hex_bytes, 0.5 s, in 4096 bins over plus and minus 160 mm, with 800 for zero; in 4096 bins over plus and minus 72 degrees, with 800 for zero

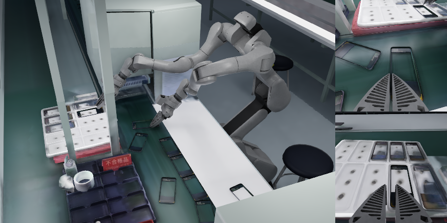R -438 1177 1788, -65 72 -25, -36 0 93, 23. L -95 1249 1673, -63 77 -10, -16 0 99, 2. Camera 1273, 0 56 83, 100 0 0

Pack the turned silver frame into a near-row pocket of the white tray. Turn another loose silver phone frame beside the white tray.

800800800800800800CC87FB8067FF807800804DAC
